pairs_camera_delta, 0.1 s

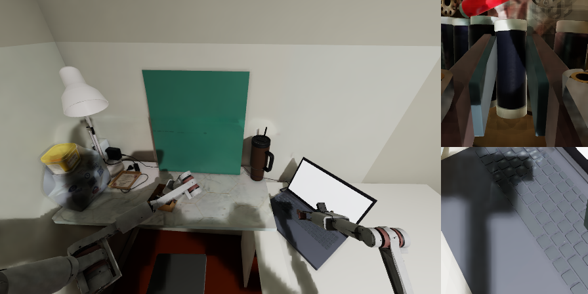R 375 279 773, -4 15 99, 100 0 4, 78. L -275 270 913, -45 51 74, 85 49 18, 17. Base. Camera 774, 0 -82 -57

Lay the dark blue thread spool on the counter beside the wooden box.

R: position x=+0 y=+0 z=+0 rotation rx=+0.0 ry=+0.0 rz=+0.0 | L: position x=+0 y=-17 z=-8 rotation rx=+0.1 ry=+0.0 rz=+0.0 grip=-3 | base forward=+0 left=+0 turn_left=+0.0
